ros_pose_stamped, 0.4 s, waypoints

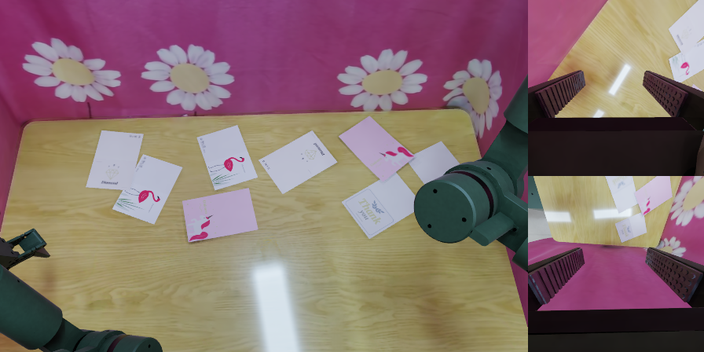R 401 -411 308, 4 -8 -100, 100 2 4, 85. L 339 426 100, 26 0 -97, 58 -80 16, 85. Camera 54 36 929, 46 -4 -89, -10 -100 0
right_pose: {position: {x: 0.4006, y: -0.4113, z: 0.3076}, orientation: {x: 0.700, y: 0.713, z: -0.015, w: 0.043}}
right_gripper: {position: 0.0852}
left_pose: {position: {x: 0.3387, y: 0.4261, z: 0.0995}, orientation: {x: 0.940, y: 0.314, z: 0.123, w: 0.044}}
left_gripper: {position: 0.0852}

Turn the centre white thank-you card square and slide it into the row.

right_pose: {position: {x: 0.4464, y: -0.4297, z: 0.2646}, orientation: {x: 0.658, y: 0.731, z: -0.093, w: 0.156}}
